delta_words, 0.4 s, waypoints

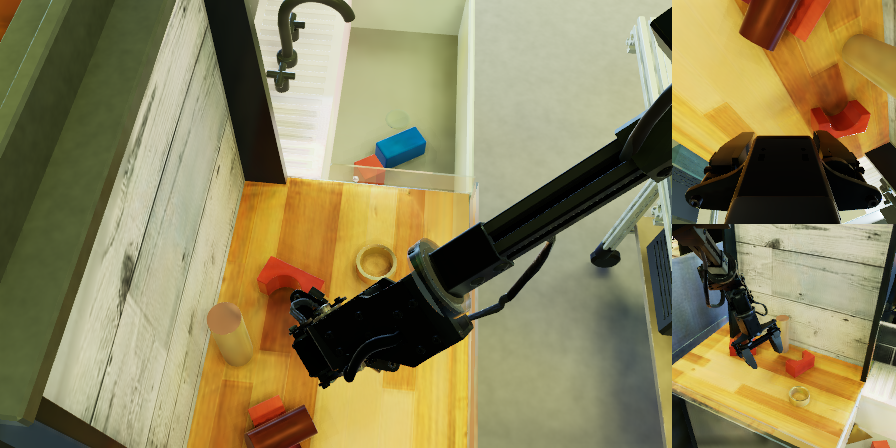R 8 531 196, 1 93 36, -82 -20 53, 50. Camera 683, 0 87 49, 100 0 0

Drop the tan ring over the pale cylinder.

R right 17 down 3 away 46 tipaway 16 ccw 23 tipright 4 open 2
